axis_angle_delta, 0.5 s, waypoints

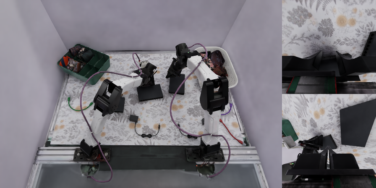R 451 -129 117, 34 32 -88, -33 -84 -43, 0. L 461 1 22, 62 -5 -78, 7 -99 13, 52. Camera -188 19 950, 52 2 -85, 0 -100 -2

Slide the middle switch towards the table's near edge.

right position: 0.0 0.0 0.0; rotation: -0.25 0.97 0.08 0.1
left position: -5.1 0.9 -0.9; rotation: 0.53 0.77 -0.36 7.4; gripper: 5.2
